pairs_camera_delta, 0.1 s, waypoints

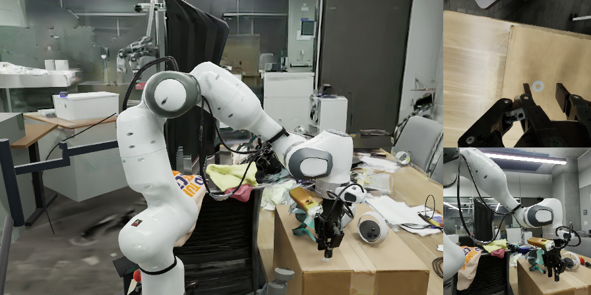R 294 291 1163, -1 97 26, -22 -26 94, 32. Camera 878, 0 -97 -26

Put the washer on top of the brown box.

position x=-1 y=-27 z=-19 rotation rx=+0.0 ry=+0.7 rz=-0.5 grip=+37
